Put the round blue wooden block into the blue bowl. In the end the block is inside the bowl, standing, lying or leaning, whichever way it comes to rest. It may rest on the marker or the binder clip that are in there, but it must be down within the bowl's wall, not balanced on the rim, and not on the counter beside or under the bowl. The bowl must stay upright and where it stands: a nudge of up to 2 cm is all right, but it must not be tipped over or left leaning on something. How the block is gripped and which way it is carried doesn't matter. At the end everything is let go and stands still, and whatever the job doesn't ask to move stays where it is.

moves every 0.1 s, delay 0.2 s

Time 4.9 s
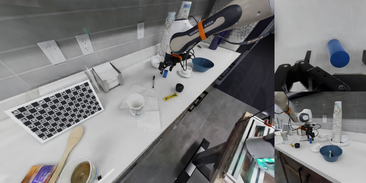C548 R557619404500600500412500453088e622499319

R500498498
R500498499
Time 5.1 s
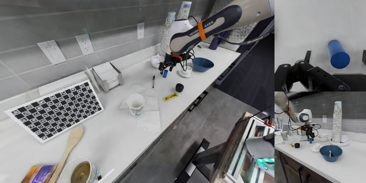C548 R557619404500600500412500453088e622499319

R500498499
R500498499
R500498498
R500498498
R500498498
hold
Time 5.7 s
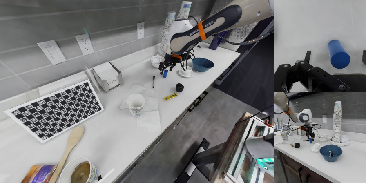C548 R557619404500600500412500453088e622499319

hold
hold
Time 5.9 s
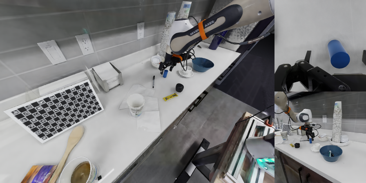C548 R558619404500600500412500453088e622499318

hold
hold
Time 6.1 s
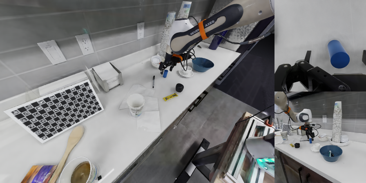C548 R558619404500600500412500453088e622499318

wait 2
R500500500500500500460
R500500500500499500460
R500500500500499500460
